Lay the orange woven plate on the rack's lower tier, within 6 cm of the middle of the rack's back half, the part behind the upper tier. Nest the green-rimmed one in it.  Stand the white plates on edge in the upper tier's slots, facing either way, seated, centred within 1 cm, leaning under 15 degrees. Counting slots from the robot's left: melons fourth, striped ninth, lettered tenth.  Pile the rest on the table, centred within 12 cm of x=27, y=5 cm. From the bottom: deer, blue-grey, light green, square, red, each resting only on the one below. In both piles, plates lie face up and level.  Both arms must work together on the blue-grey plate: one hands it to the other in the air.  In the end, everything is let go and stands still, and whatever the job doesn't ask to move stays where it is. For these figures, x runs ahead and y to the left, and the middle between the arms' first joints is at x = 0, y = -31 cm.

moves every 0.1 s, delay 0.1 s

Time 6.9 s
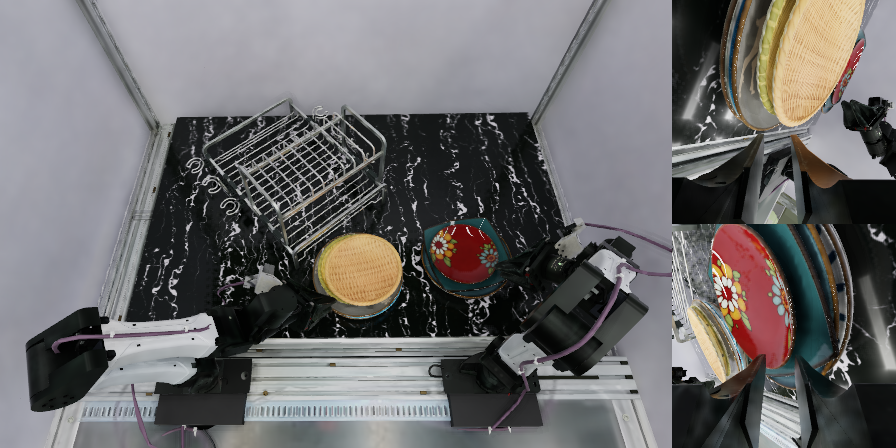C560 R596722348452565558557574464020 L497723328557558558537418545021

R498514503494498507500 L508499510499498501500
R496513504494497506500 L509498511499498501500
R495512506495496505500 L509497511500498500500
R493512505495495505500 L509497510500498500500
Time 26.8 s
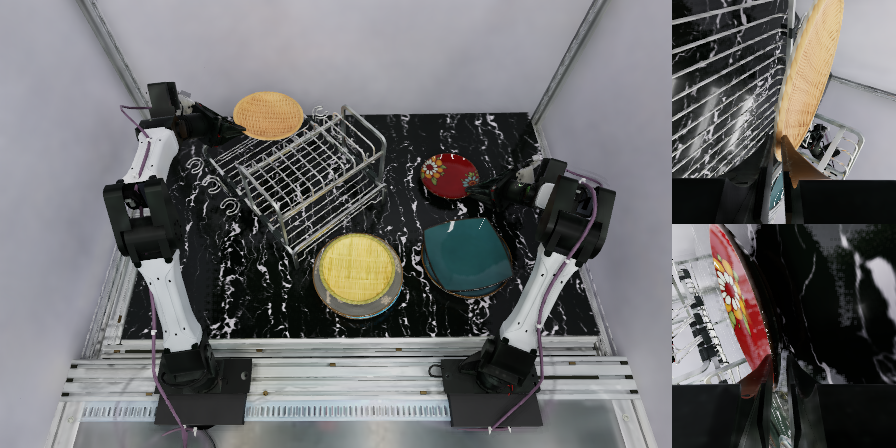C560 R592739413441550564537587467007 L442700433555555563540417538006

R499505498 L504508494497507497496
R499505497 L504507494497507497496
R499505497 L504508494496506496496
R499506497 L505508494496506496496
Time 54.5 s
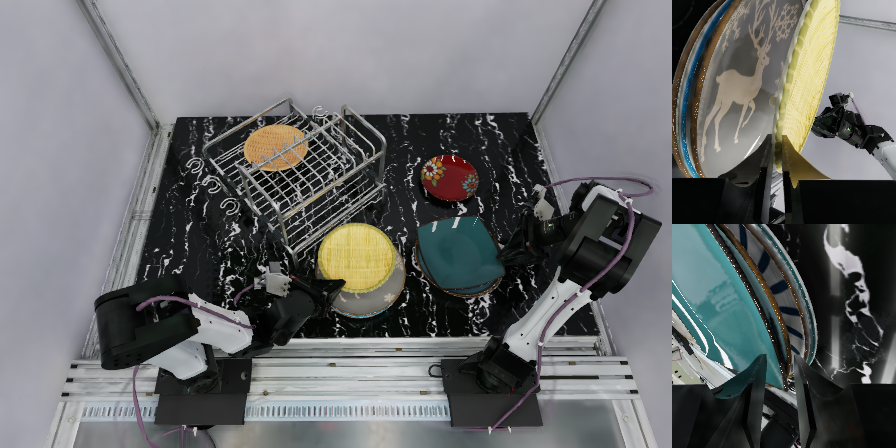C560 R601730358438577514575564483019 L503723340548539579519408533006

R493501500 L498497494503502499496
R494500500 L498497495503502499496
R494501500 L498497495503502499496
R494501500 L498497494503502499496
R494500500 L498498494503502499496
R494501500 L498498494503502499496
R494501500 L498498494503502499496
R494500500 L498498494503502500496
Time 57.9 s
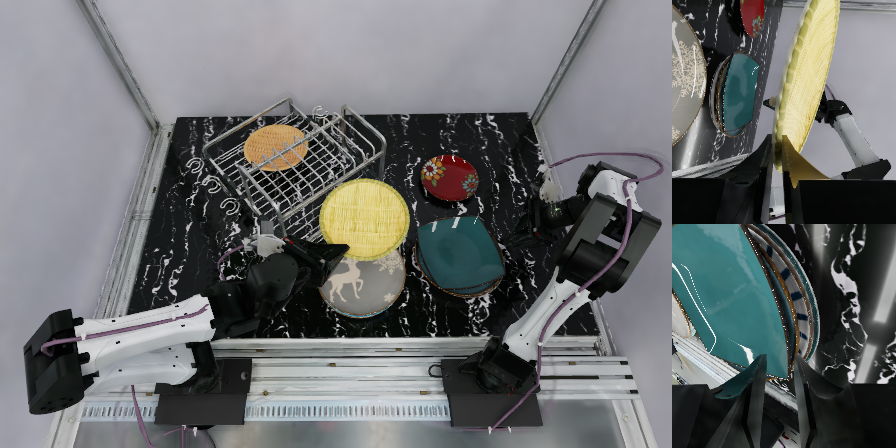C560 R603722364441579517580560496019 L505684343554527580518404520006

R501498502498487497500 L496462518501506503496
R502499503499488497500 L493459524501506501496
R502499502499489497500 L492461525501507501496
R502500500499490497500 L491468526500507502496
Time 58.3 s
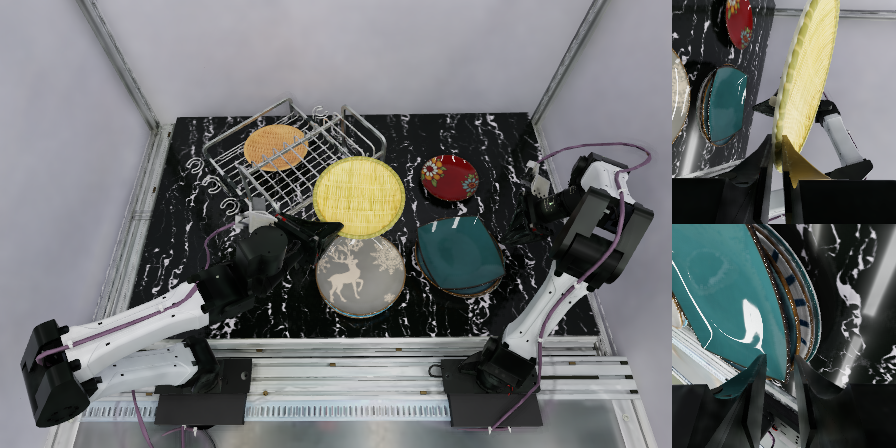C560 R602723366441580509580559504019 L501674351553527580520404519006

R503499498499492497500 L490476527499508503496
R503498496499495498500 L489481527499509502496
R504496495499497498500 L487482529499509501496
R505496496 L494485518499509500496
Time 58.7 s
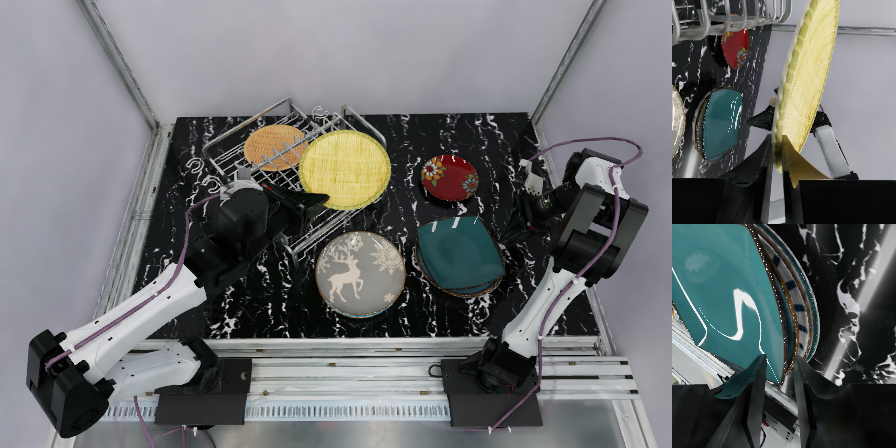C560 R602724367441581505581558509019 L494669363551529581522405520006

R505496496 L495483517500509499496
R505495497 L493482518500509498496
R505495497 L487480526500508498496
R504495497 L488481523501506498496
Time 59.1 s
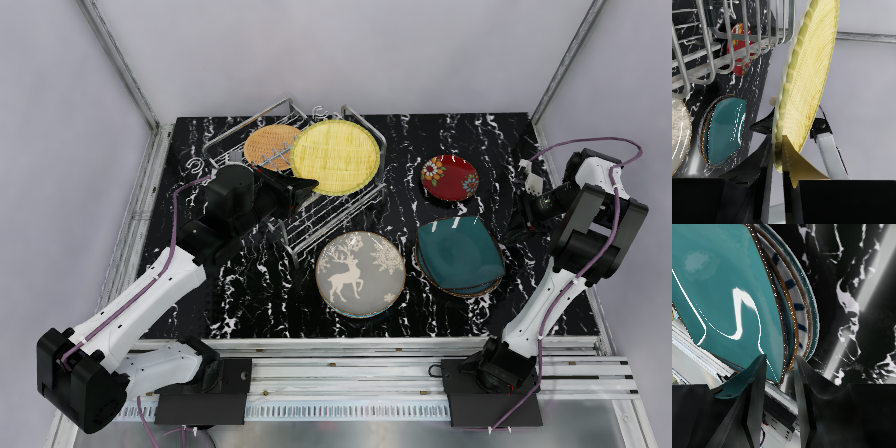C560 R602724367441581505581558510019 L487668373551532579523406524006

R504496496 L489482521501507498496
R504496496 L490483520501508498496
R504496496 L486482526501508498496
R504496496 L488483522501506498496
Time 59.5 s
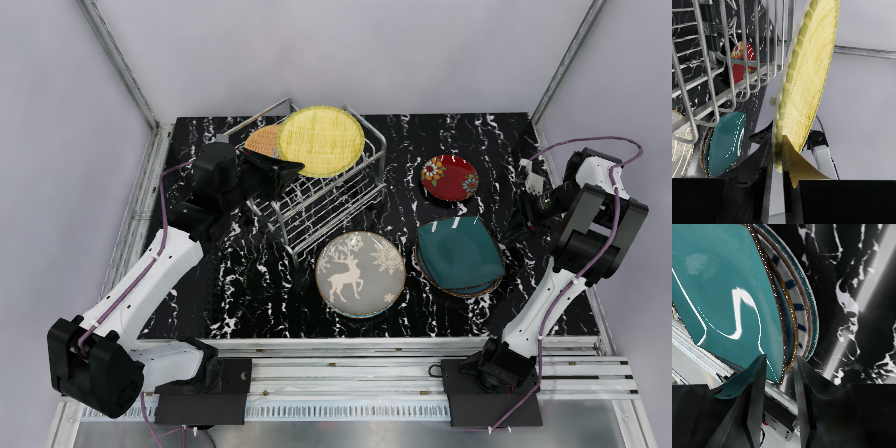C560 R602724367441581505581558510019 L482667381551534579523406525006

R504496496 L488484521501507498496
R504496496 L488485520501508498496
R504497496 L483483527501508498496
R503498497 L486485522501506498496
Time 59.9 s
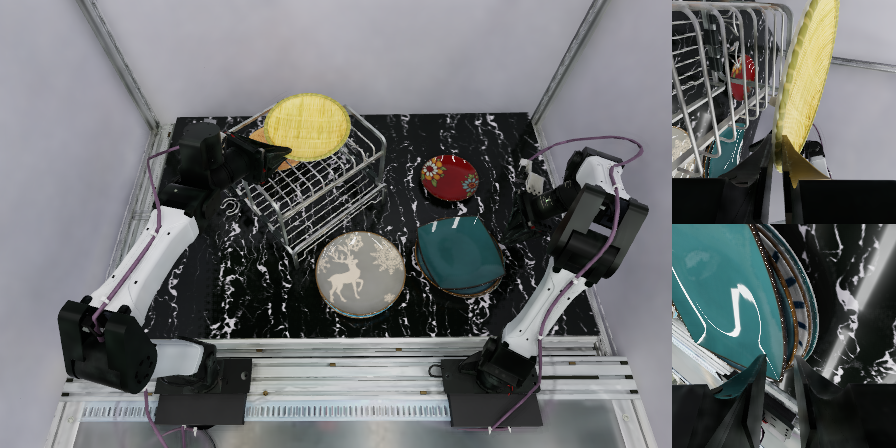C560 R602723367442581504581558510019 L475666390550535579523406527006

R502499498 L487487521501507498496
R502499499 L488488520500508498496
R502499499 L483488527500509498496
L485488522501507498496
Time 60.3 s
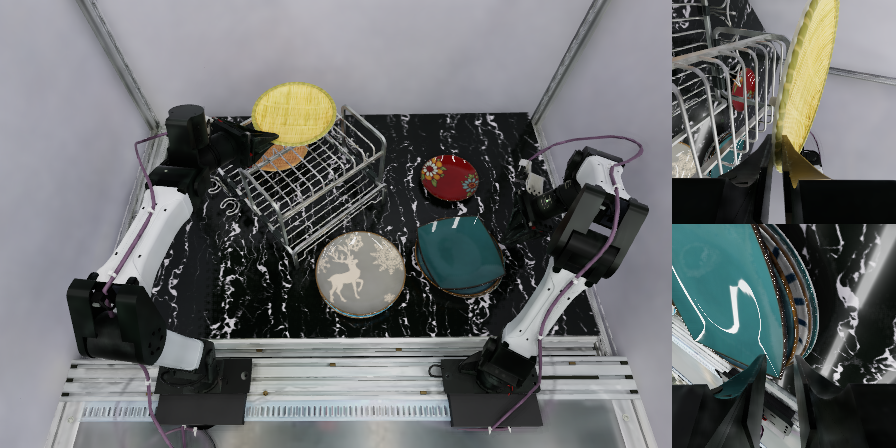C560 R603723366442581503581557510019 L468665399550537578522407529006

L486493521500507498496
L487495519499509498496
L484494525499509498496
L485494520500508498496
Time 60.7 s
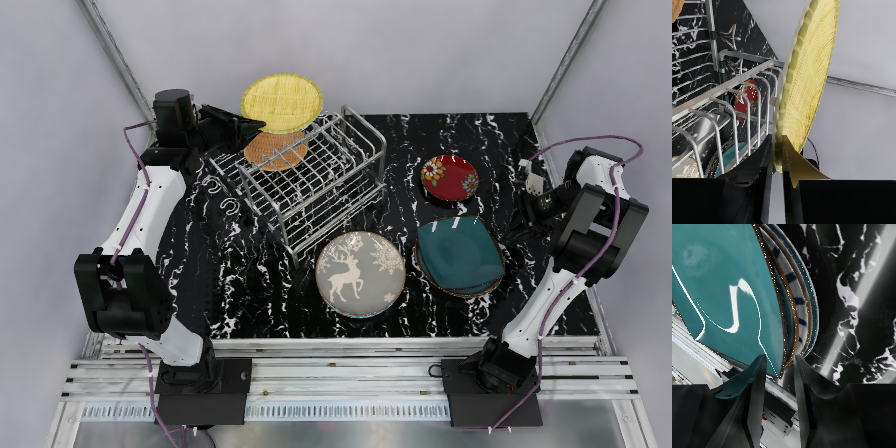C560 R603723366442581503581557511019 L460667408550538577522408531006

L485499518499508498496
L488503517499509498496
L486504524499510499496
L489502518500508499496
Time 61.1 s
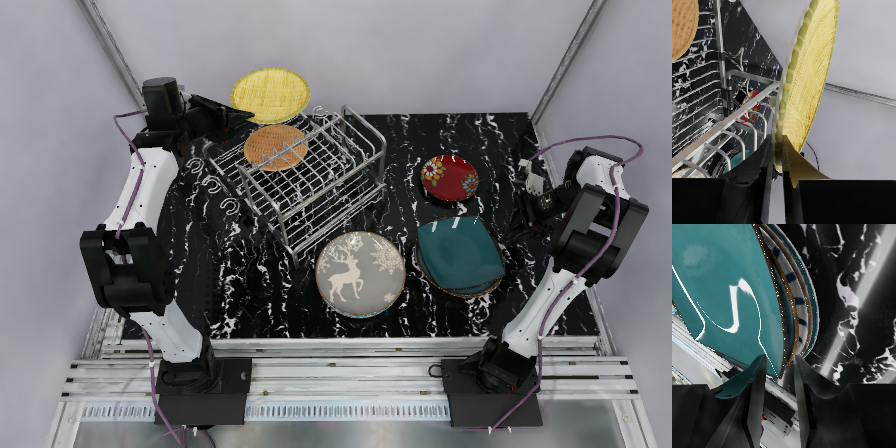C560 R603723366442581503581557511019 L453669417551540576523409533006

L489509516498509499496
L491513513497510499496
L490515519498511500496
L489524519497511501496
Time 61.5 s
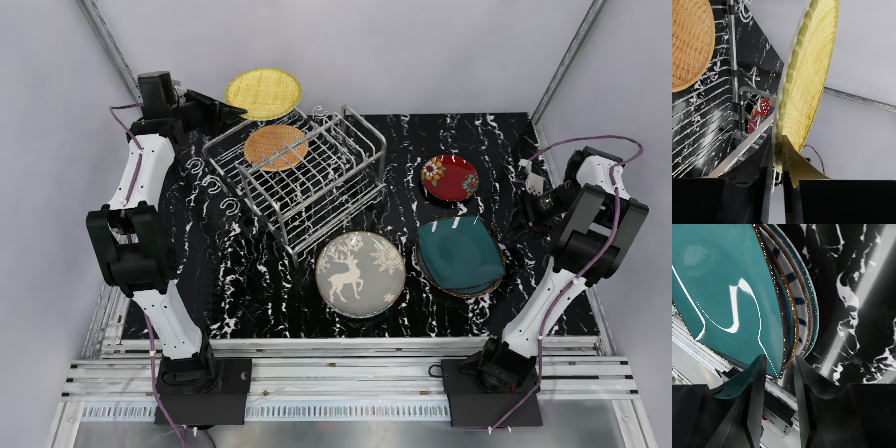C560 R603723366442581503581557511019 L448675425551544574526410535006

L491531515496512501496
L495534511495513501496
L500534506496514501496
L504531502496514501496
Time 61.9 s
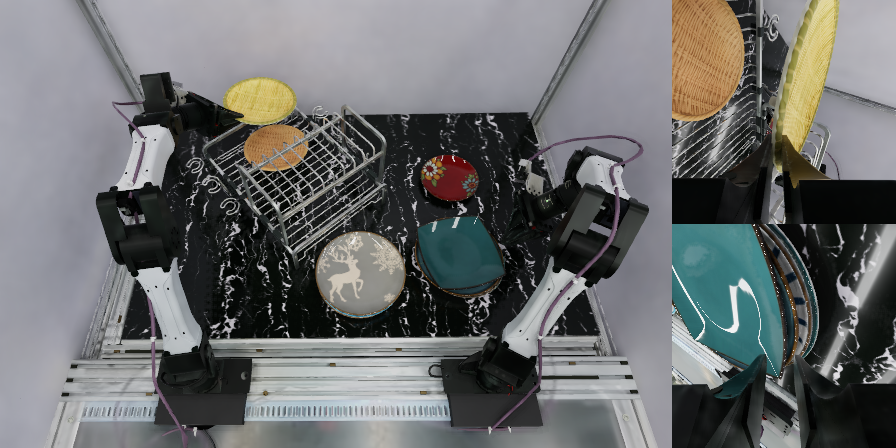C560 R603723366442581503581557511019 L443688433552550569532413539006

L505526498497513500496
L506518497498512499496
L507512495499511498496
L507507495500510497496
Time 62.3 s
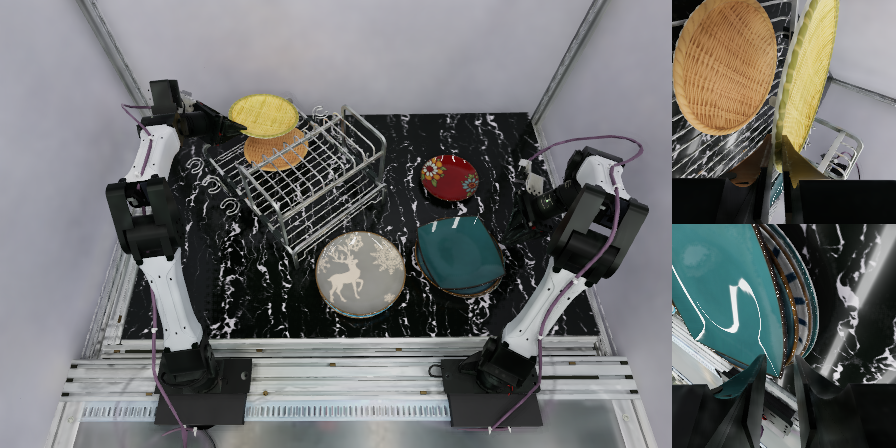C560 R603723366442581503581557511019 L442701434554557563539418541006

L508504494500510497496
L508501494500509496496
L508500495500509496496
L509500494500508495496
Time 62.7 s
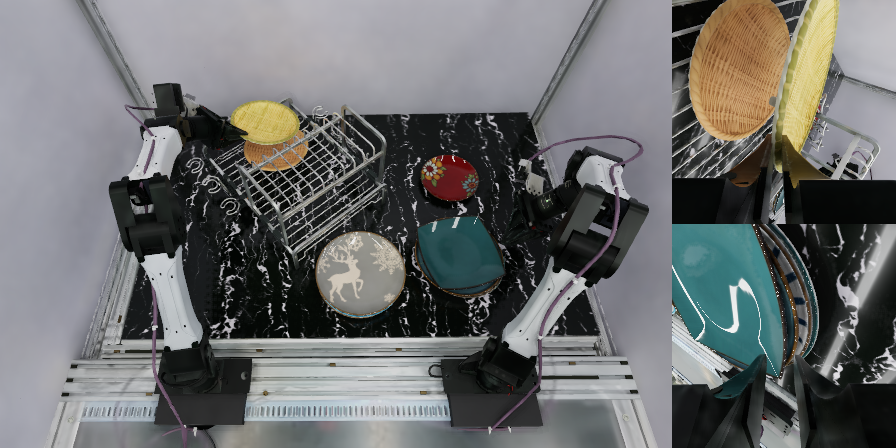C560 R603723366442581503581557511019 L442704434554558561542419540006

L509500495500508495496
L509501494499508495496
L509500494499508495496
L509498494499507494496
